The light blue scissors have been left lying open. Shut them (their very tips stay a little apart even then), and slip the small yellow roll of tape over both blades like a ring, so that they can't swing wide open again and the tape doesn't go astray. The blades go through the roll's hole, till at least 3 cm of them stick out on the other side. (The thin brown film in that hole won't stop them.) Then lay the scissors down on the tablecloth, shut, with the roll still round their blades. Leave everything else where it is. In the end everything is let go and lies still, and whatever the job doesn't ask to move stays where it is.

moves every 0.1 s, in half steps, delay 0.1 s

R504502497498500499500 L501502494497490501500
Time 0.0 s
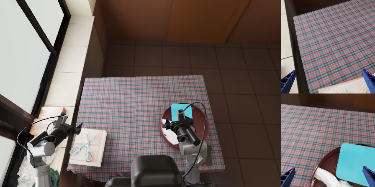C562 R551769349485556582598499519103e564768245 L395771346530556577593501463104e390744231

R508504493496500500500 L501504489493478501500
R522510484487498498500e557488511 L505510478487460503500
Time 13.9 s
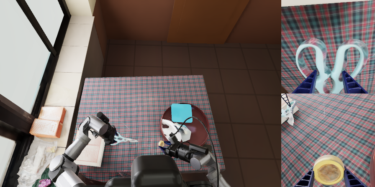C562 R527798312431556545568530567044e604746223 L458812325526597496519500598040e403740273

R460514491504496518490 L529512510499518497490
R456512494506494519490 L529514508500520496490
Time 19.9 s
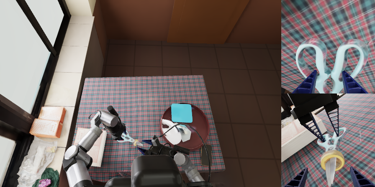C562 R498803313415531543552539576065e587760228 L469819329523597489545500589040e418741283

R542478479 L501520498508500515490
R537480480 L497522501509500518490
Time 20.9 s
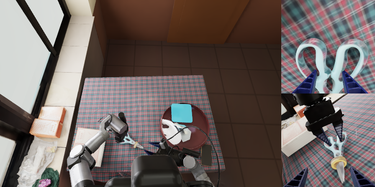C562 R506798309415531543552538576065e593755222 L469828329507600496545500589040e422744283

L498512499
L498512499
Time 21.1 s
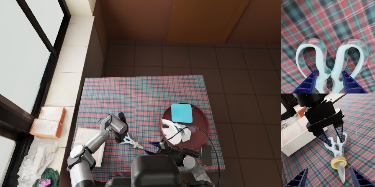C562 R506798309415531543552538576065e593755222 L469829329507600496546500589040e423744283

L498508499
hold
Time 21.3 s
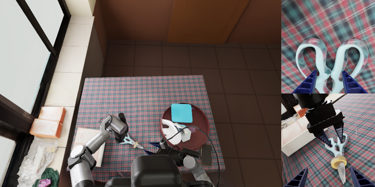C562 R506798309415531543552538576065e593755222 L469830329507600496546500589040e423744283

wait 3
L499502502500500500514
hold
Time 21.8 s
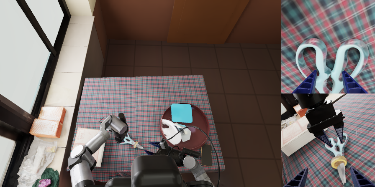C562 R506798309415531543552538576065e593755222 L469830329507600496546500589041e423744283

hold
L501500498500500500492
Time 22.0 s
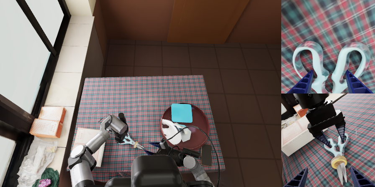C562 R506798309415531543552538576065e593755222 L469830329507600496545500589052e423744283

L501498498500500500491
L500498500500500500495
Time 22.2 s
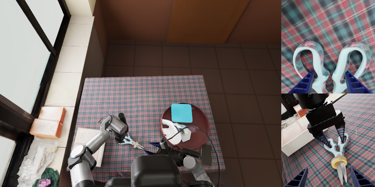C562 R506798309415531543552538576065e593755222 L469830329507600496546500589047e423744283

hold
hold
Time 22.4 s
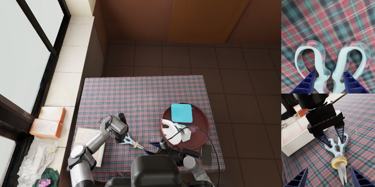C562 R506798309415531543552538576065e593755222 L469830329507600496546500589044e423744283

hold
L496492503
L494486504
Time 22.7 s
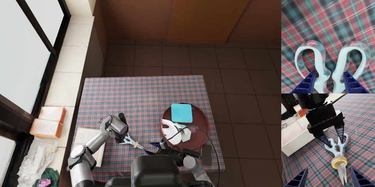C562 R506798309415531543552538576065e593755222 L469830329507600496546500589044e423744283

L496470504
L496456504
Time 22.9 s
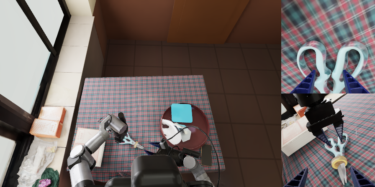C562 R506798309415531543552538576065e593755222 L468828329507600496546501589044e422744283

L495436506
L495422506
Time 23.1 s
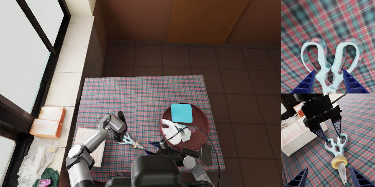C562 R506798309415531543552538576065e593755222 L467823329507600496545501589044e420742284

L499426506
L500438504
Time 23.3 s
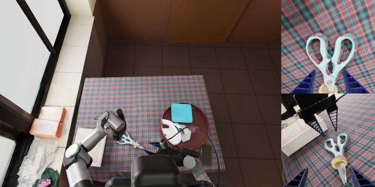C562 R506798309415531543552538576065e593755222 L466815330507600496545501589044e418739285

L499466502
L501488503
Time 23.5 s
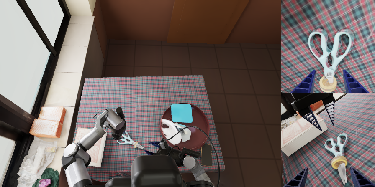C562 R506798309415531543552538576065e593755222 L466810330507600496546500589044e417737285

hold
hold
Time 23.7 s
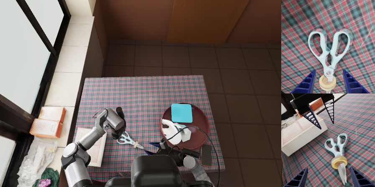C562 R506798309415531543552538576065e593755222 L466809330507600496546500589044e416737286

hold
hold
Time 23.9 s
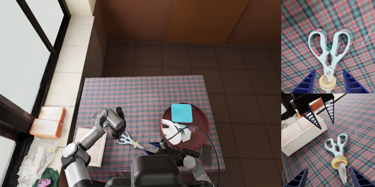C562 R506798309415531543552538576065e593755222 L466809330507600496546500589044e416737286

hold
hold
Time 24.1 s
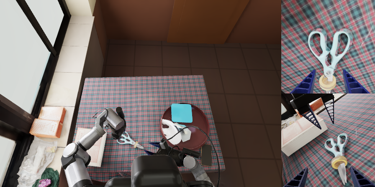C562 R506798309415531543552538576065e593755222 L466809330507600496546500589044e416737286

hold
hold
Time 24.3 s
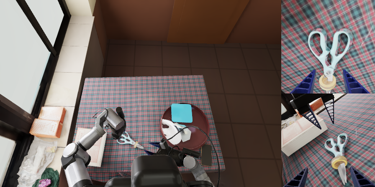C562 R506798309415531543552538576065e593755222 L466809330507600496546500589044e416737286

hold
hold
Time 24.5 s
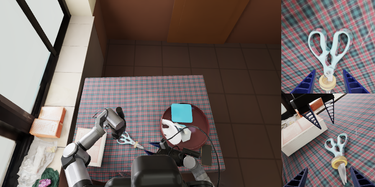C562 R506798309415531543552538576065e593755222 L466809330507600496546500589044e416737286

hold
hold
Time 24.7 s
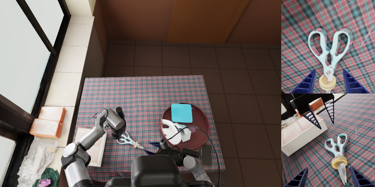C562 R506798309415531543552538576065e593755222 L466809330507600496546500589044e416737286

done
